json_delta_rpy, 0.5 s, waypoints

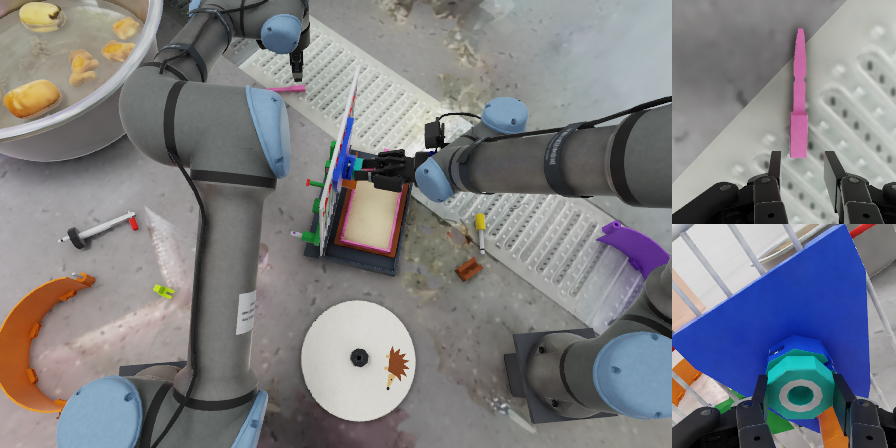R 440 -25 205, 17 96 -21, 82 -26 -52, 44. L 814 99 74, 0 1 -100, 100 1 0, 31. Camera 43 84 973, 34 -6 -94, -8 -100 3

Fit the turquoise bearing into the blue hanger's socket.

{"right": {"position": {"x": -0.5, "y": 0.3, "z": -0.3}, "rotation": {"roll": 4.0, "pitch": 11.6, "yaw": 0.8}, "grip": 0.05}, "left": {"position": {"x": -0.1, "y": 0.0, "z": -0.3}}}
